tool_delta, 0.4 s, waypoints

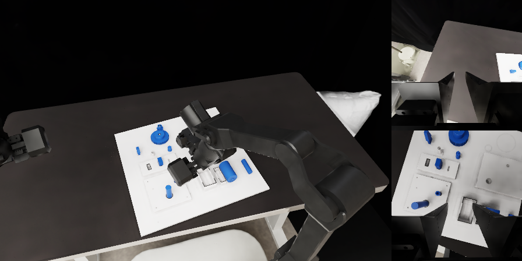R 2 635 465, -22 93 30, 81 0 59, 48. L -428 507 404, -25 81 53, 90 -1 44, 22. Camera 708, 0 72 69, 100 0 0

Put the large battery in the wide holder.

R462584491495455527499 L500500500500500500501
